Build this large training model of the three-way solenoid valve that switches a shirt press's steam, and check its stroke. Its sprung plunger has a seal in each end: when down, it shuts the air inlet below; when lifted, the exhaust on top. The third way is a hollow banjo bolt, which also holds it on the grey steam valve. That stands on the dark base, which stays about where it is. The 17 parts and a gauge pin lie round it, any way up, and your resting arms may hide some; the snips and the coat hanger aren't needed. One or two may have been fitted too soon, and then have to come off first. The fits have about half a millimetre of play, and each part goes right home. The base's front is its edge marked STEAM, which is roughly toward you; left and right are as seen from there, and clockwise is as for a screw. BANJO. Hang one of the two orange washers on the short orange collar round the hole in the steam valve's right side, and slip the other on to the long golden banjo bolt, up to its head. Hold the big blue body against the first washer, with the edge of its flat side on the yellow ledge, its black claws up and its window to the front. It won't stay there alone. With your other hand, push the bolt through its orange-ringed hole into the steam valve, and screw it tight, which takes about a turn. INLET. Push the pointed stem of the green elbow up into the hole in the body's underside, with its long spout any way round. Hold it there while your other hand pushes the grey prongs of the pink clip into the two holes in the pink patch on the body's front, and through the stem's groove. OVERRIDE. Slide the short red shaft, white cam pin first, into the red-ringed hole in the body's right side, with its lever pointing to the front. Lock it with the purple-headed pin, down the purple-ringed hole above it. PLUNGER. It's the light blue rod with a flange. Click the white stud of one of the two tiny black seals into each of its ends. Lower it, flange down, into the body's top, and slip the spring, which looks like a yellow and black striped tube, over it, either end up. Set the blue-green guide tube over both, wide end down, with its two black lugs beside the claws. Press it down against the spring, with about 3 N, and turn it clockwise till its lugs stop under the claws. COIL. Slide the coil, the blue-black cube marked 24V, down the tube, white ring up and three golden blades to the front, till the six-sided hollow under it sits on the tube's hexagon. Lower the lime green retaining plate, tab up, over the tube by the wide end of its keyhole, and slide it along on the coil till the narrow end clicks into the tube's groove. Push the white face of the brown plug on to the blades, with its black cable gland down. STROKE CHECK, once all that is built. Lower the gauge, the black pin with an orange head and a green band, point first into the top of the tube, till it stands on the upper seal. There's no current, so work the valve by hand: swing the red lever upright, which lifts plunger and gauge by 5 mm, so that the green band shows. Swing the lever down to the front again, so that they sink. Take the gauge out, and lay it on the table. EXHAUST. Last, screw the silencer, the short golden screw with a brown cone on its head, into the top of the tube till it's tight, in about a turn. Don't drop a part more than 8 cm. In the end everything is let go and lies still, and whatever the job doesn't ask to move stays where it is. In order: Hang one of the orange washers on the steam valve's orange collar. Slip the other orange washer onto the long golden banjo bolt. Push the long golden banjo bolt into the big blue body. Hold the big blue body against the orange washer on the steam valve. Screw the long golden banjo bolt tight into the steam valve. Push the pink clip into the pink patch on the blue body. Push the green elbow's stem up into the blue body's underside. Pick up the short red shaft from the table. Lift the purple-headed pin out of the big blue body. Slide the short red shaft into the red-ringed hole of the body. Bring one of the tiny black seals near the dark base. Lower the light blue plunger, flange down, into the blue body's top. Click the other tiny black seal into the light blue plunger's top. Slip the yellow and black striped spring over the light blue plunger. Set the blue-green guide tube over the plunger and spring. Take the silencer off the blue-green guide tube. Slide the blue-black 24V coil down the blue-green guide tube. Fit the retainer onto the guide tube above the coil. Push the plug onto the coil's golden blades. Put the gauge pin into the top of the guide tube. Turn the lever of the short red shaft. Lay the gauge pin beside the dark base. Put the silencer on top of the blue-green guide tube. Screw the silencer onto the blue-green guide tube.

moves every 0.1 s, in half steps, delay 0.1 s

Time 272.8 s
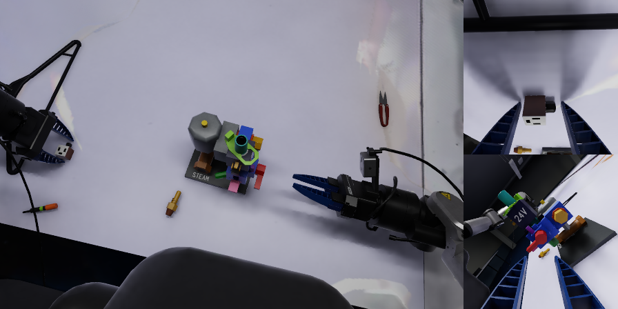C569 R534662293405496530518571568039e602627220 L394692323534594493520500598058e381611266

L499504498500500500460
L499500498500502500460
L499500498500500500460
L499500498500500500460
L499500498500500500460
